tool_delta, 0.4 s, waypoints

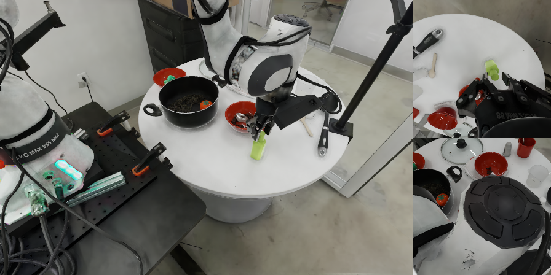R 153 500 442, -1 100 1, -85 0 -53, 45. Camera 614, -3 75 66, 100 4 0

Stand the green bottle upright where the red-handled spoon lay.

R502498497500501500455
